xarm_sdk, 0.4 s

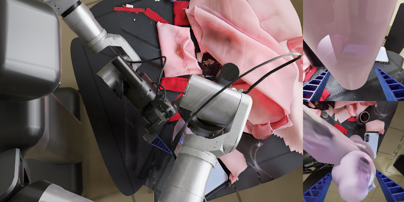R 387 -106 287, 0 0 -100, 51 -86 0, 93. L 372 -102 67, 60 -75 -28, -78 -62 1, 95. Camera 271 -246 1368, 1 20 -98, 100 -7 0
right.set_servo_cartesian([387.3, -105.7, 286.6, 179.8, 0.0, 30.3])
right.set_gripper_position(765)
left.set_servo_cartesian([372.2, -102.2, 66.6, 178.9, -74.0, -50.4])
left.set_gripper_position(782)

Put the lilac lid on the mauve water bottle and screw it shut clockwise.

right.set_servo_cartesian([386.4, -105.9, 270.5, 179.9, 0.1, 30.3])
right.set_gripper_position(579)
left.set_gripper_position(489)
